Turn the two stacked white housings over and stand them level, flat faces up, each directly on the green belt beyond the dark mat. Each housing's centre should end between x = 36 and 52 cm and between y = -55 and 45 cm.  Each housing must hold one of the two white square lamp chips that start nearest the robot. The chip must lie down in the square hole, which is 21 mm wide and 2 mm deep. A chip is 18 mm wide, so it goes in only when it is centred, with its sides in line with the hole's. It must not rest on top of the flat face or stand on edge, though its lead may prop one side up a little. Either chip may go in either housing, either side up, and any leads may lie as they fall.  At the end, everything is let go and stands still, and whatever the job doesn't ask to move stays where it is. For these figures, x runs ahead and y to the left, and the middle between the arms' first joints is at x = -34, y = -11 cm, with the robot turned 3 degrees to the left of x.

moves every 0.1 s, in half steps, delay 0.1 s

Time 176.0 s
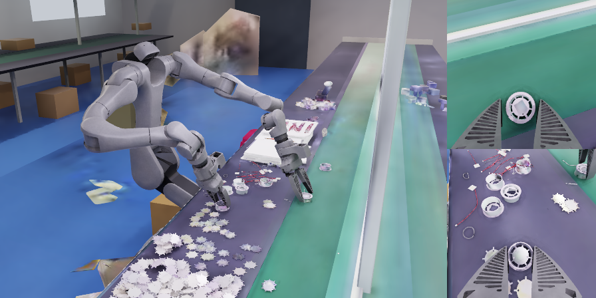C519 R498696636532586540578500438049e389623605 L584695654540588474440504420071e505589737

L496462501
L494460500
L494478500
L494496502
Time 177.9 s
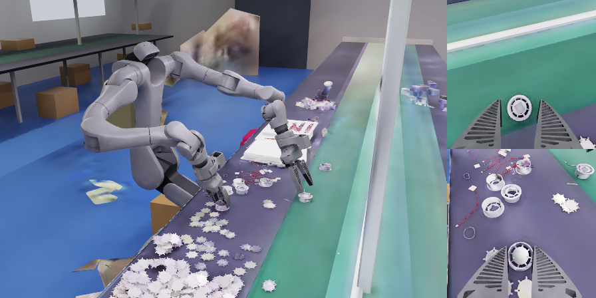C519 R498696636531586540578500438049e388623605 L583686653539588472439501421075e508587744

R507450508512500492500 L460478518478500521500
R503446516521500486500 L451476528471498527500
R506442523526502484500 L445474530468498530500
R502448531534502482500 L444474533466498531500
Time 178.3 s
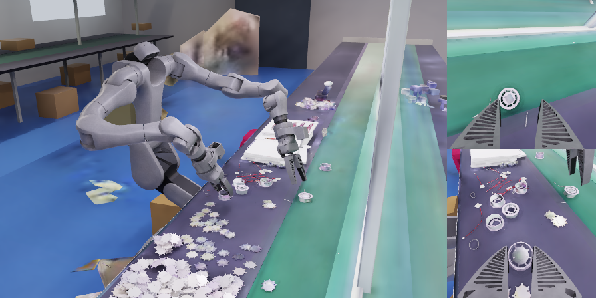C519 R502682638541577549578499437049e385624607 L573678654523585453442473423077e512596763

R506444536536502477500 L441474531466498531500
R508444535538502476500 L439474530466498531500
R510442535540502475500 L437472526466500531500
R514436529539502473500 L437472526466500531500e480530581
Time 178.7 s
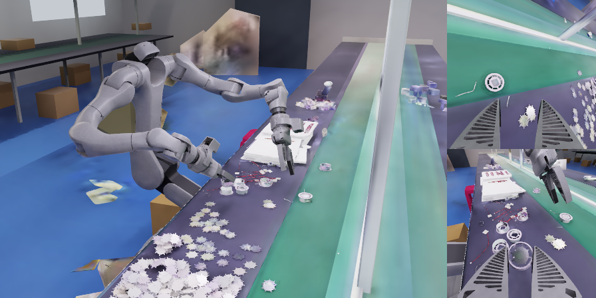C519 R504669645552554566577502437049e379631613 L561669658506573432452443433077e511605781

R516432528537502474500e483528529 L437470526466498531500e475528579
R516430528537504474500e487522524 L446468528466496531500
R516436526536504475500 L445468526465498532500
R516436526537504474500 L438470524465498532500
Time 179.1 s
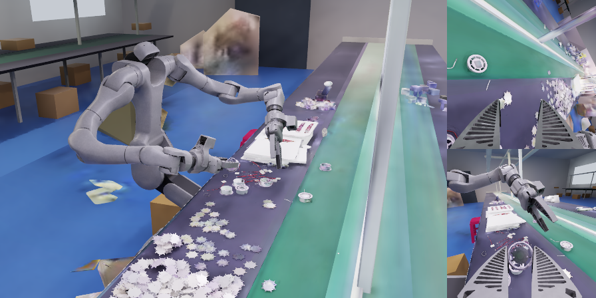C519 R507656650560528575577505436049e377637618 L551661661495556418466422449077e506610793

R518430528537502472500 L435470525465498532500
R518426528537502472500e511536538 L436470523465498532500
R519424525537504472500e513532536 L438470522465498532500e458532544
R517436519532504476500 L436468523465500532500e459530540
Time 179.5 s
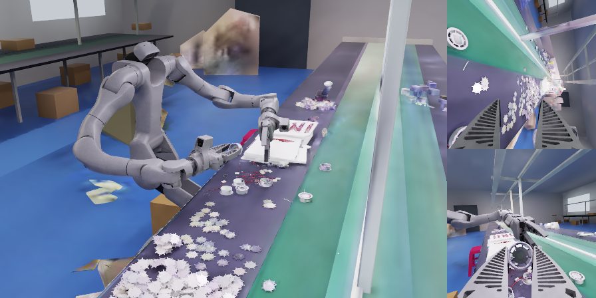C519 R511641657564493577577508437049e379646628 L537651665485527405487404475077e497619804

R515444518528504477500 L441468525466498531500
R510458511520502484500 L438464522465498532500
R506472506513500489500e508506506 L433468521465500534500
R503486503504500494500e500494489 L441472519468500530500
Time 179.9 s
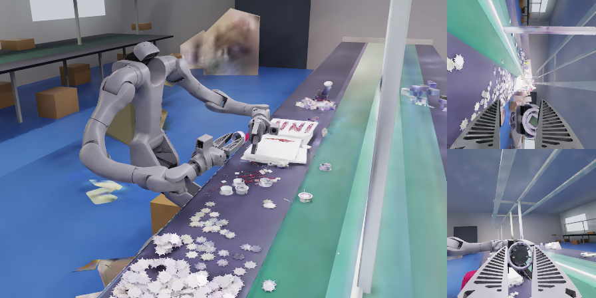C519 R513633660563475573577509437049e381650634 L528643668484503401506400496077e490625810

R503496497 L447472517471500525500
L460478512479500518500
L471486508486500514500e484506510
L487490505492500507500e496496508
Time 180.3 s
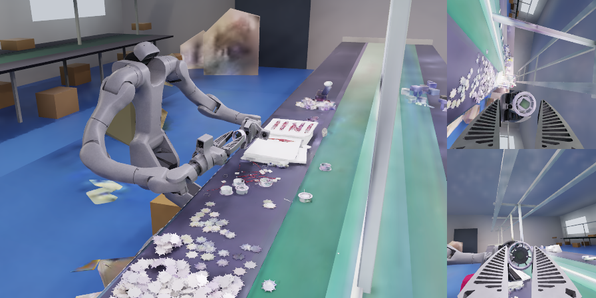C519 R513632660563474573577509437049e381650632 L519638671485483403521403514077e482632812

Re496492489 L499500504
Re496492489
hold
hold
